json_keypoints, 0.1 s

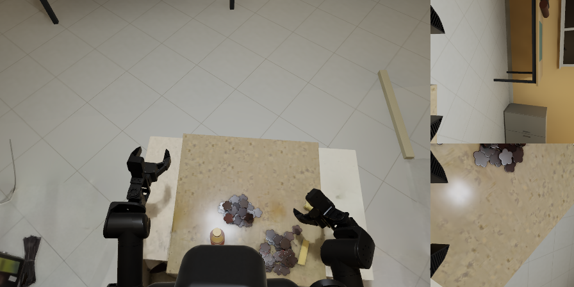R 382 -316 138, 56 32 -76, 66 -73 18, 74. L 585 231 241, 96 -15 -25, -15 -99 1, 94. Camera 35 -4 1244, 49 1 -87, -3 -100 -2
{"right": {"points": [314.7, -353.9, 229.5, 350.9, -281.1, 129.4, 413.1, -350.1, 146.2]}, "left": {"points": [470.2, 248.6, 271.8, 576.4, 174.4, 241.9, 593.4, 287.5, 240.7]}}

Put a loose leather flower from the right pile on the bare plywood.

{"right": {"points": [304.8, -351.9, 214.5, 332.2, -284.3, 109.8, 395.7, -341.3, 125.6]}}
